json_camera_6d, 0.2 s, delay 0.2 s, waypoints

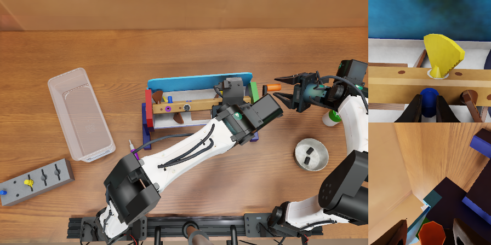R 285 -108 804, -68 -29 68, 6 90 43, 45. L 121 -46 781, -5 -35 94, 100 -8 3, 13. Camera 917, 1 -33 -94
{"right": {"position": [0.285, -0.108, 0.804], "rotation": [0.733, -0.332, 0.594, 0.055, 0.899, 0.435], "gripper": 0.045}, "left": {"position": [0.121, -0.046, 0.781], "rotation": [-0.065, -0.934, -0.352, 0.996, -0.080, 0.028], "gripper": 0.013}}

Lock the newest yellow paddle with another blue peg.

{"right": {"position": [0.298, -0.106, 0.788], "rotation": [0.730, -0.334, 0.596, 0.059, 0.900, 0.432], "gripper": 0.045}, "left": {"position": [0.125, -0.044, 0.760], "rotation": [-0.072, -0.934, -0.351, 0.996, -0.088, 0.029], "gripper": 0.026}}
